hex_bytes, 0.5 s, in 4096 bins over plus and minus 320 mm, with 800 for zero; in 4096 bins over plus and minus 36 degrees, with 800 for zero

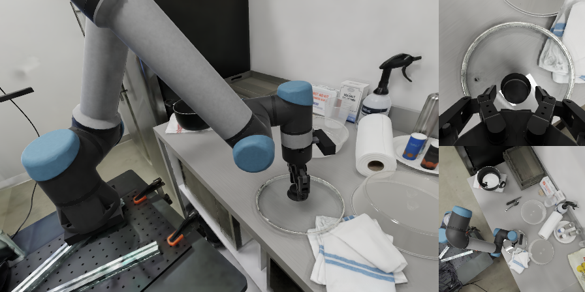R 171 477 450, 8 99 -8, -2 -8 -100, 68. Camera 545, -7 56 83, 99 12 0

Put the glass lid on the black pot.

7FF7FE803800800800FB2
